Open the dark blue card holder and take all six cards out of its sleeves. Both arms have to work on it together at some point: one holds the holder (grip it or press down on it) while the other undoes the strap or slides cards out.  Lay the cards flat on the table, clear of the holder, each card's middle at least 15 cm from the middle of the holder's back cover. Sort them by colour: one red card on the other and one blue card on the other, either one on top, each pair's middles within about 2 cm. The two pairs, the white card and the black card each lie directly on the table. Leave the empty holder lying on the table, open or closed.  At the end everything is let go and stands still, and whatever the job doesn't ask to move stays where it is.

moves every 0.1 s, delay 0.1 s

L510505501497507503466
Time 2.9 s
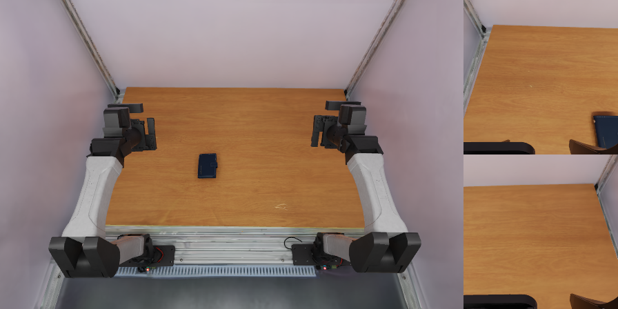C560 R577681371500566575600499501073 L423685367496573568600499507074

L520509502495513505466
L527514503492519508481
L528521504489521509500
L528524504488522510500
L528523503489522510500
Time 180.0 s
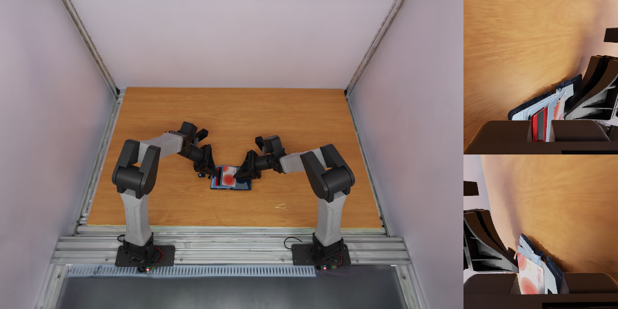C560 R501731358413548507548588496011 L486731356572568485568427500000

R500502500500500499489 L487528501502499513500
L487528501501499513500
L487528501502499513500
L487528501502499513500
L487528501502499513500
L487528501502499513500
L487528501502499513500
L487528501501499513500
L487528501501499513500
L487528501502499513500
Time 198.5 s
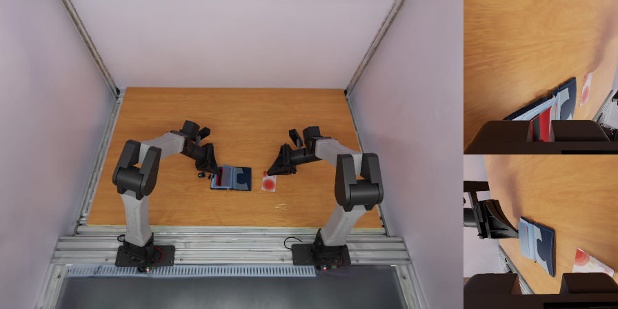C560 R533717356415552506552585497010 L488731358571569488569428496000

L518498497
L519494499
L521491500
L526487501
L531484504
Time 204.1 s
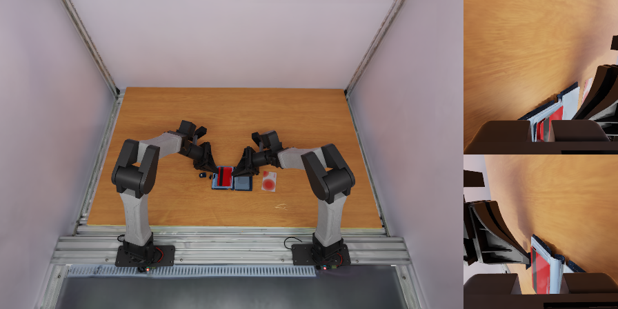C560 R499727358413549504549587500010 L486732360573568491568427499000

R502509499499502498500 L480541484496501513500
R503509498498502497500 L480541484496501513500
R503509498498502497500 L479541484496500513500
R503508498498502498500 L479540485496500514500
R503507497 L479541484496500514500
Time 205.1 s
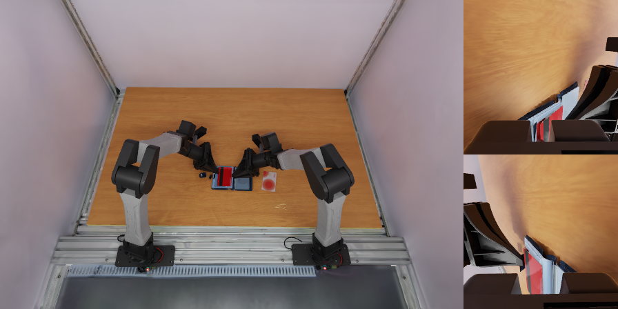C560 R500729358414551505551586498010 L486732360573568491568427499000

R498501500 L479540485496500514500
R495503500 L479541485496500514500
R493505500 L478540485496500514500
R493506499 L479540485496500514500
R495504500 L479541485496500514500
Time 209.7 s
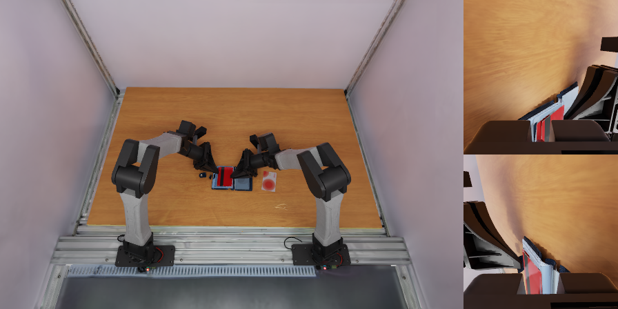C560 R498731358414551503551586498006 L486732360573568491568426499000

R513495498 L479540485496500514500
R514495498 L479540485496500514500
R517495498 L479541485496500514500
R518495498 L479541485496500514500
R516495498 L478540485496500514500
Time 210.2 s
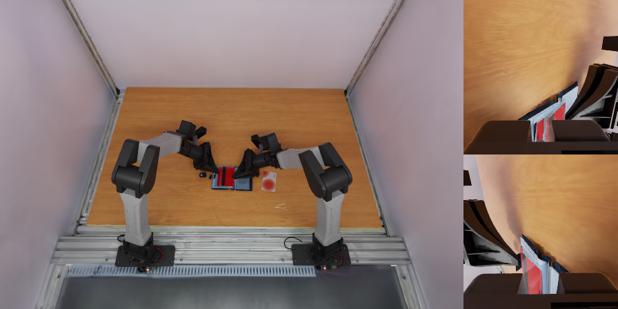C560 R500731358414552503552586499006 L486732360573567491568426499000

R513495498 L478540485496500514500
R509494497 L479541485496500514500
R508493496 L479541485496500514500
R507493496 L479540485496500514500
R506493495 L478540485496500514500
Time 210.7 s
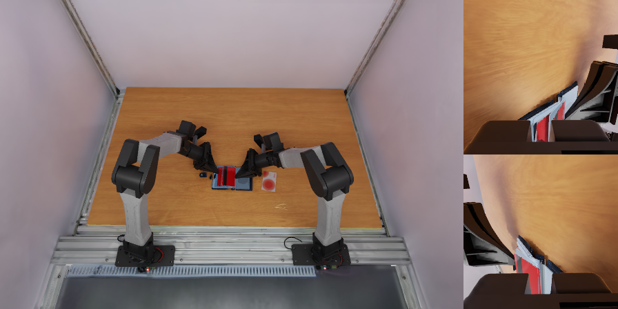C560 R503731359415552503552585498000 L486732360573567491568426499000

R504494495 L478541485496500514500
R501496495 L479541485496500514500
R500498496 L479540484496500514500
R499499497 L479540484496500514500
R499498498 L479541485496500514500
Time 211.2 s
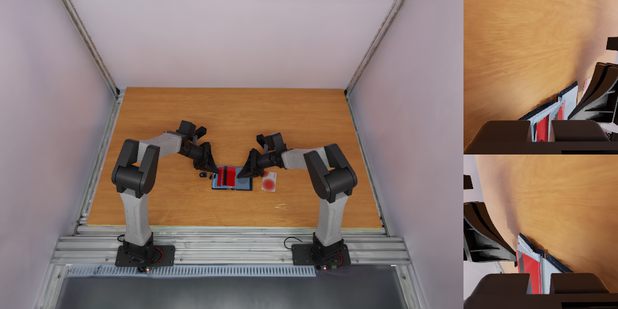C560 R504730358415552505552585498000 L486732360573567491568426499000

R499498498 L479541485496500514500
R499498499 L479540485496500514500
R499499499 L479541485496500514500
L478540485496500514500
L478540485496500514500
R499500500501500502514 L479541485496500514500
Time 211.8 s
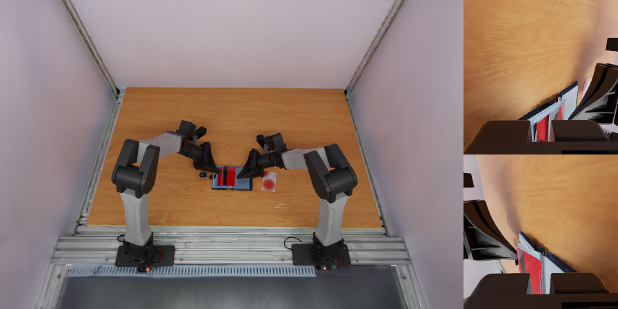C560 R504730358414551504551586498000 L486732360573567491568426499000

R499501500501500503510 L479540485496500514500
R499502499499500504508 L479541484496500514500
R499503498498501504495 L479541484496500514500
R499505498497501503500 L479541485496500514500
R499507498495501501500 L478541485496500514500
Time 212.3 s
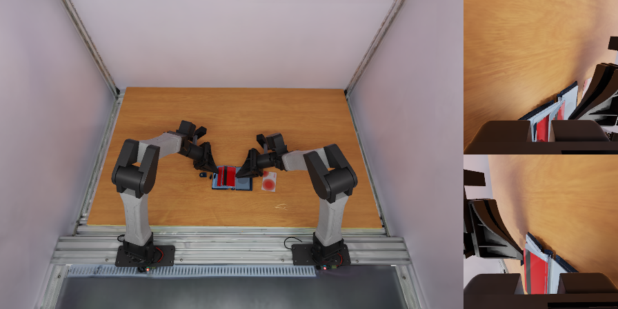C560 R503729358412546506547588503008 L486732360573567491568426499000

R498508499495501500500 L478541485496500514500
R498510499495501499500 L479540485496500514500
R498510499495501499500 L479541484496500514500
R499510500495501499500 L479540484496500514500
R500511500495501499500 L479541485496500514500
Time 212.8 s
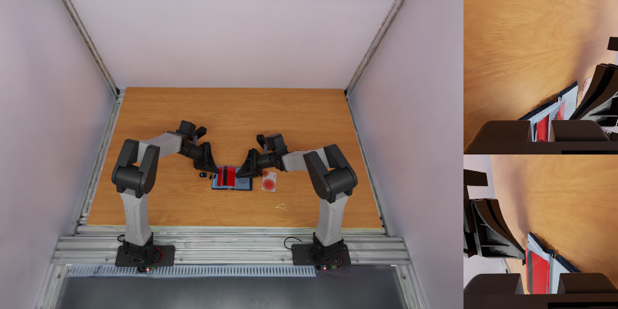C560 R503728358411545506545589503008 L486732360573567491568426499000

R500511500496501499500 L479541485496500514500
R499511500496501499500 L479540485496500514500
R499510500496501499500 L479540485496500514500
R500507500497501499500 L479541485496500514500
R500502501 L479540485496500514500
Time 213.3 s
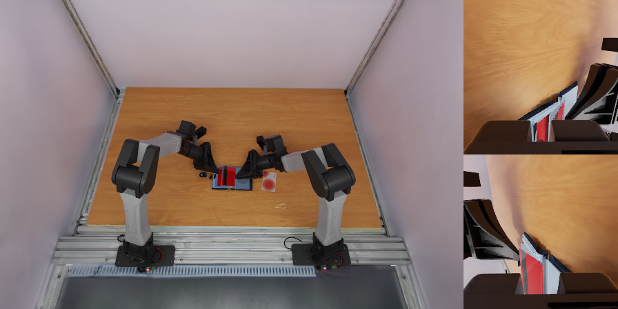C560 R503731358411546505546589499008 L486732360573567491568426499000

L478541485496500514500
L478541485496500514500
L479541484496500514500
L479540484496500514500
L479540484496500514500
L479541485496500514500
L479541485496500514500
L478540485496500514500
L478540485496500514500
L479541484496500514500
L479540484496500514500
L479541484496500514500
L479541485496500514500
L479541484496500514500
L479541485496500514500
L478541485496500514500
L478540485496500514500
R498500501 L479540485496500514500
R496501501 L479540484496500514500
R495502501 L479540484496500514500
R493503500 L479541485496500514500
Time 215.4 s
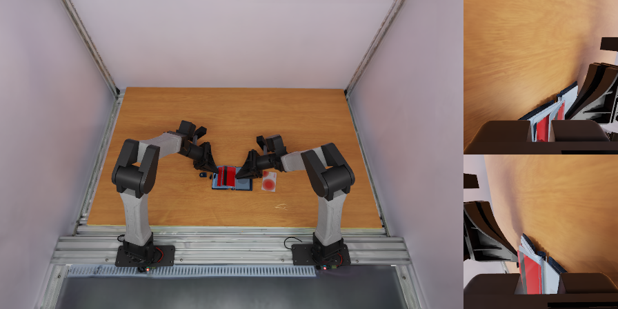C560 R503731358411546505546589499008 L486732360573567491567426499000

R494503498 L479541485496500514500
R496503497 L479541485496500514500
R497502498 L479541485496500514500
R498502498 L479540485496500514500
R498502498 L478540485496500514500
R498502498 L478541485496500514500
R498502498 L479541485496500514500
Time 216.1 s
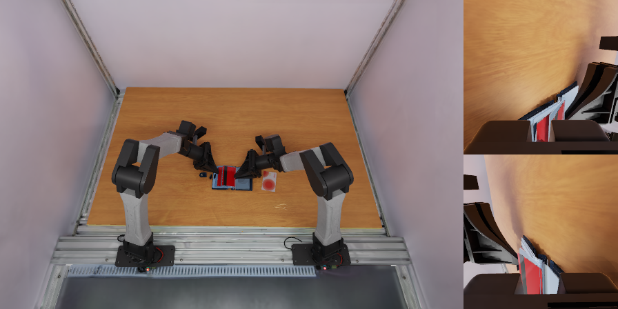C560 R502731358411546506546589499008 L486732360573567491567426499000

R498501498 L479540484496500514500
L479541484496500514500
L479541484496500515500
L479541484496500514500
L478541485496500514500
R501500500500500500492 L478541485496500514500
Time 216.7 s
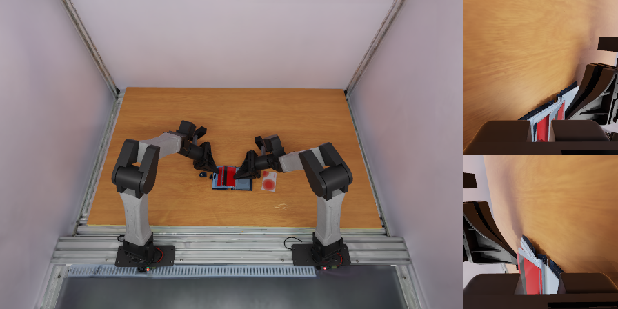C560 R501732358411546505546589499008 L486732360573567491567426499000

R501500500500500500492 L478541485496500515500
R501501500500500500494 L479541485496500514500
R501501500500500500494 L479541485496500514500
R501500500500500500494 L478540485496500514500
L478541485496500515500
L479540485496500514500
L479540485496500514500
L478541485496500514500
L479541485496500514500
L479540484496500514500
L479540484496500514500
L479541484496500515500
R500500500500500500514 L478541485496500515500
L478541485496500514500
L478540485496500514500
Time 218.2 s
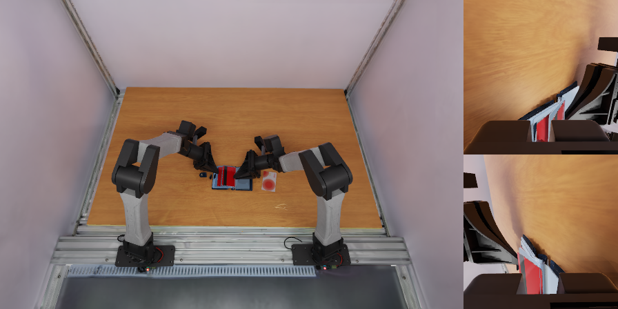C560 R501731358411545504545589499013 L486732360573567491567426499000

R502504499500501498490 L478540485496500515500
R502505499500501498490 L479540485496500515500
R501504498 L478541485496500514500
R501502497 L478541485496500514500
R501502497 L478541485496500515500
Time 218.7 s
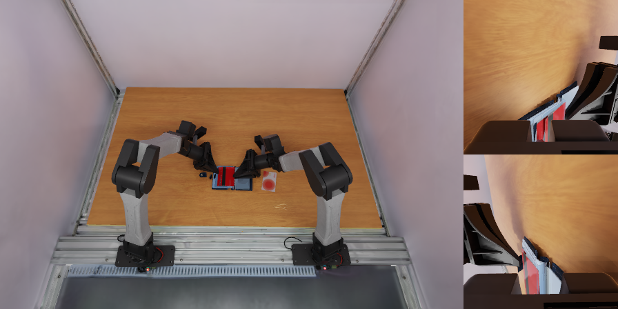C560 R501731359411546506546589499010 L486732360574567491567426499000

R501501496 L479540484496500515500
R501501496 L479540485496500514500
R502501497 L478540485496500514500
R502500497 L478541485496500515500
R502500497 L478540485496500515500
R501499497 L478540485496500514500
R501499497 L478541485496500514500
R501499497 L479541485496500515500
R501499497 L479541484496500515500
R501499497 L478540485496500514500
R501499498 L478540485496500515500
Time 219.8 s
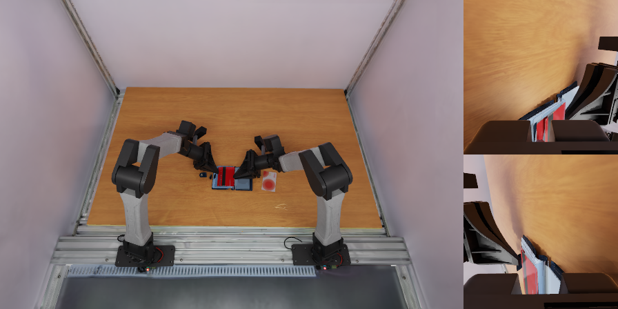C560 R501732358411546505546589499010 L486732360574567491567426499000

L478541485496500515500
L478540485496500514500
L478540485496500514500
L478541485496500515500
R500498500 L479541485496500515500
R499496500 L479540485496500514500
R499497500 L478541485496500515500
R499496501 L478540485496500515500
R499496501 L478540485496500515500
R499496501 L478541485496500515500
R499497501 L478541485496500514500
R499496501 L478540485496500514500
R499497501 L478540485496500515500
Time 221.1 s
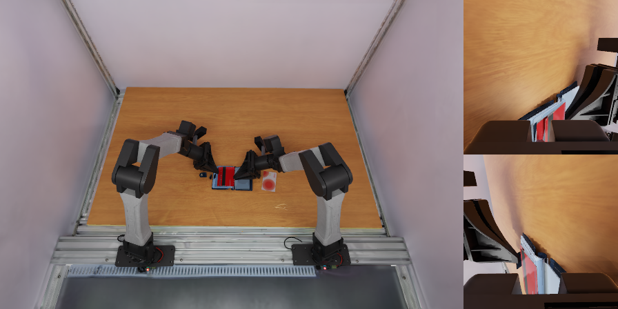C560 R501732357411546504546589498010 L486732360574567491567426499000

R499497502 L479541485496500515500
R499497502 L478540485496500514500
R499497502 L478541485496500515500
R499497502 L478540485496500515500
R499497502 L478541485496500515500
R499498502 L478540485496500514500
R499498502 L478540485496500514500
R499498502 L478541485496500515500
R499498502 L479540485496500515500
R499498501 L478540485496500515500
R499498501 L478541485496500515500
R499498501 L478540485496500514500
L478540485496500515500
L478540485496500515500
L478540485496500514500
L478540485496500514500
R499499501 L478541485496500515500
R498499501 L479540485496500515500
R498499501 L479540485496500515500
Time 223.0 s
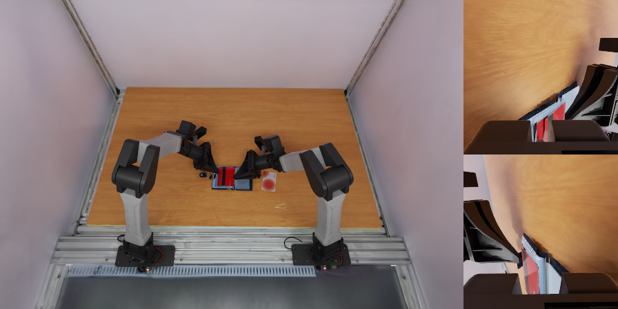C560 R501731358412546505546589499009 L486732360574567491567426499000

R498500501 L478540485496500515500
L478540485496500515500
L478540485496500514500
L478541485496500514500
L478541485496500515500
L478541485496500515500
L478540485496500515500
L478540485496500515500
R499500501500500500495 L478540485496500515500
R499500501500500500495 L478541485496500515500
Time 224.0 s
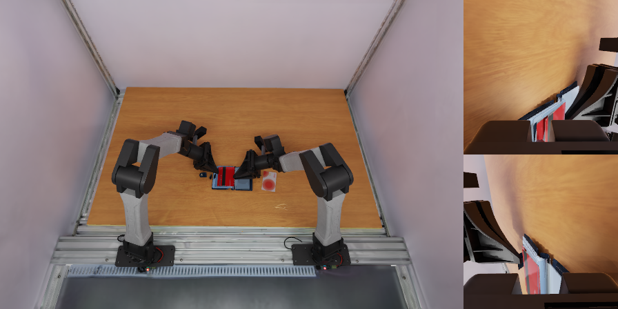C560 R501731358412546505546589499005 L486732360574567491567426499000

L478541485496500515500
L478541485496500515500
L478540485496500515500
L478540485496500515500
L478540485496500515500
L478540485496500515500
L478540485496500515500
L478540485496500515500
L478541485496500515500
L478541485496500515500
L478540485496500515500
R500500501500500500509 L478540485496500515500
R500500501500500500509 L478540485496500515500
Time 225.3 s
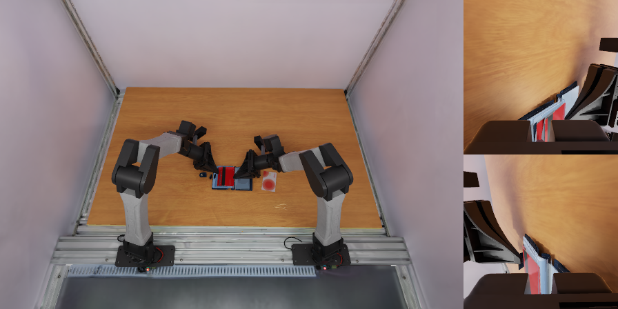C560 R501731358411546505546589499002 L486732360574567491567426499000

R501501500500500500506 L478540485496500515500
R502503498 L478541485496500515500
R502503498 L478540485496500515500
R502503497 L478540485496500514500
R500503498 L478540485496500515500
R499503498 L478541485496500515500
R499503498 L478541485496500515500
R499503498 L478540485496500515500
R499503498 L478540485496500515500
R499503498 L478540485496500515500
R499503498 L478540485496500515500
R499503497 L478540485496500515500
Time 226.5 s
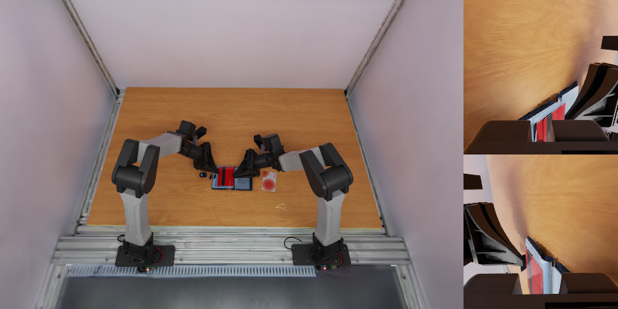C560 R500730359411546505546589499009 L486732360574567491567426499000

R500503497 L478541485496500515500
R500503498 L478540485496500515500
R501503498 L478540485496500515500
R501503498 L478541485496500515500
R501502498 L478540485496500515500
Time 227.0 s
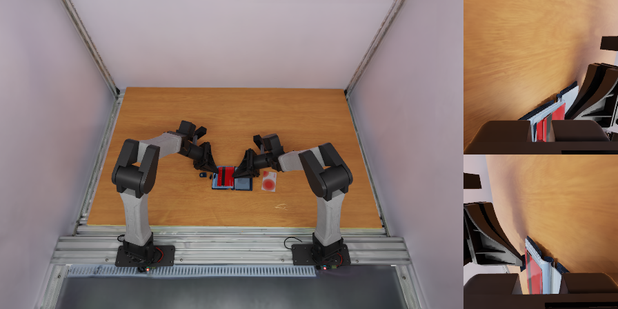C560 R500730359411546505546589499009 L486732360574567491567426499000

R501502498 L478540485496500515500
R501501498 L478540485496500515500
R501502498 L478540485496500515500
R501502498 L478540485496500515500
R501501498 L478541485496500515500
L478541485496500515500
L478540485496500515500
L478540485496500515500
L478541485496500515500
R500500500500500500491 L478540485497500515500
R500500500500500500491 L478540485496500515500
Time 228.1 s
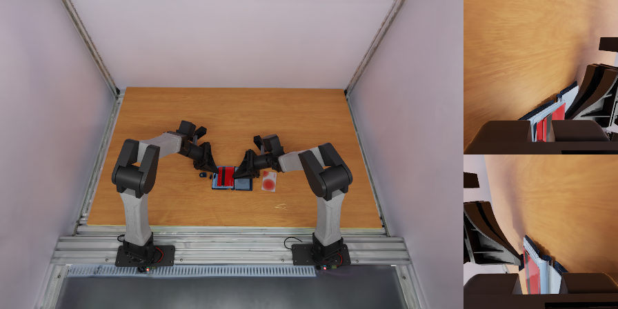C560 R500731358411546505546589499005 L486732360574567491567426499000

L478541485496500515500
L478541485496500515500
L478540485496500515500
L478540485496500515500
L478541485496500515500
L478541485496500515500
L478540485496500515500
L478540485496500515500
L478540485496500515500
L478541485496500515500
L478540485496500515500
R500500500500500500514 L478540485496500515500
R500500500500500500508 L478541485496500515500
R500500500500500500506 L478541485496500515500
R500500500500500500495 L478540485496500515500
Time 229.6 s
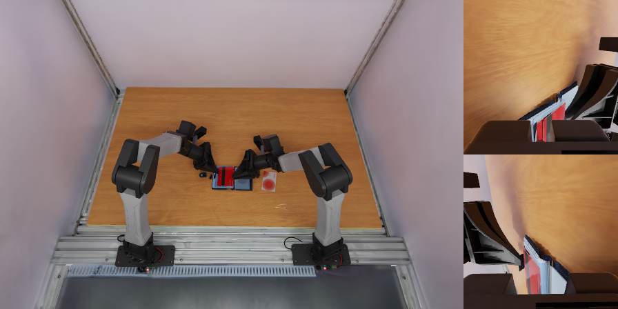C560 R500731358411546505546589499009 L486732360574567491567426499000

R500500500500500500506 L478540485496500515500
L478540485496500515500
L478540485496500515500
L478541485496500515500
R499500500 L478540485496500515500
R498500500 L478540485496500515500
R498500500 L478540485496500515500
R498500501 L478540485497500515500
L478541485496500515500
L478541485496500515500
R498499501500500500492 L478540485496500515500
R498499501500500500492 L478540485496500515500
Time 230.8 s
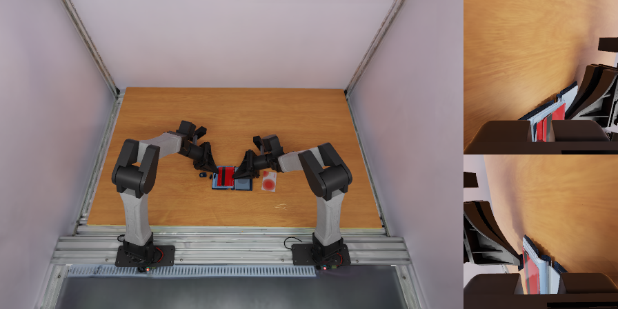C560 R500731358411546505546589498005 L486732360574567491567426499000

L478541485496500515500
L478541485496500515500
L478540485496500515500
L478540485496500515500
L478541485496500515500
L478541485497500515500
L478540485496500515500
L478541485496500515500
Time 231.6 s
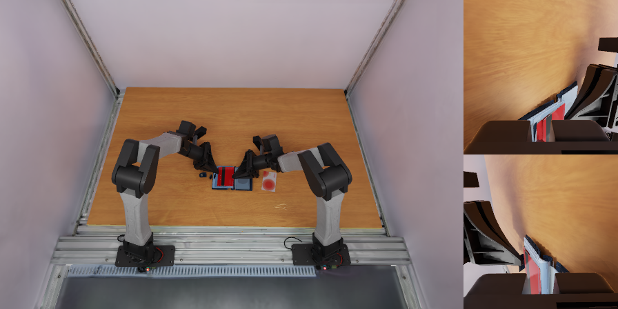C560 R500731358411546505546589499002 L486732360574567491567426499000

L478540485496500515500
L478540485496500515500
L478541485496500515500
L478541485496500515500
L478540485496500515500
R502499501 L478540485496500515500
R504498501 L478541485496500515500
R505498501 L478540485497500515500
R505498501 L478540485496500515500
R506497500 L478541485496500515500
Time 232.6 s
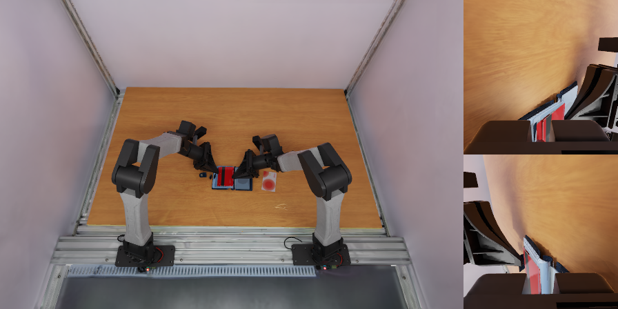C560 R499731358412547504547588498002 L486732360574567491567426499000

R506497500 L478540485496500515500
R508497499 L478540485496500515500
R509496499 L478540485497500515500
R509496499 L478540485497500515500
R509495499 L478541485496500515500
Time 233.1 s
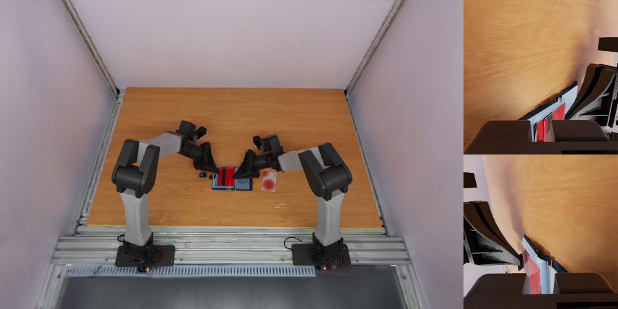C560 R500731358412547504547588497002 L486732360574567491567426499000

R509495499 L478541485496500515500
R508495499 L478540485496500515500
R507495499 L478540485496500515500
R507495499 L478541485496500515500
R507495499 L478540485497500515500
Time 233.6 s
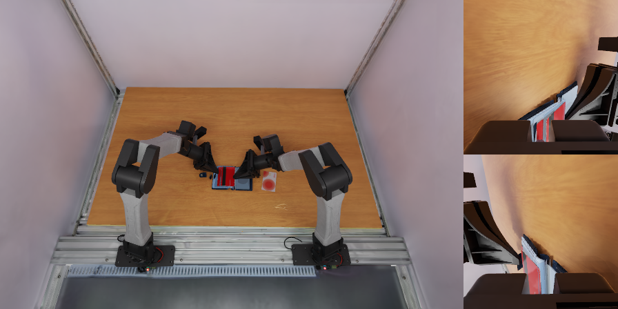C560 R501731358412547504547588498003 L486732360574567491567426499000

R506495499 L478540485496500515500
R505495499 L478541485496500515500
R504494499 L478540485496500515500
R501494499 L478541485496500515500
R499494499 L478540485497500515500
